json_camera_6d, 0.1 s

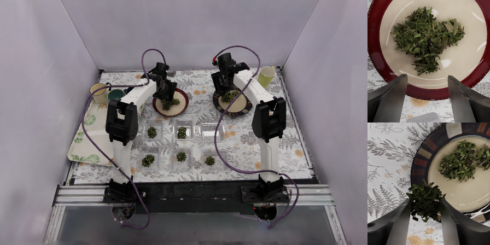R 191 -159 1043, -11 4 99, 96 -27 11, 35. L -94 -127 1077, 19 5 98, 94 28 -20, 51. Camera 944, -2 -51 -86
{"right": {"position": [0.191, -0.159, 1.043], "rotation": [-0.274, -0.962, 0.006, 0.956, -0.272, 0.113], "gripper": 0.035}, "left": {"position": [-0.094, -0.127, 1.077], "rotation": [0.286, -0.958, -0.005, 0.938, 0.282, -0.201], "gripper": 0.051}}

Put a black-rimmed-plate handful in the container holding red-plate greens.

{"right": {"position": [0.182, -0.179, 1.018], "rotation": [-0.260, -0.964, -0.064, 0.956, -0.266, 0.127], "gripper": 0.032}, "left": {"position": [-0.094, -0.127, 1.077], "rotation": [0.287, -0.958, -0.005, 0.938, 0.282, -0.201], "gripper": 0.051}}
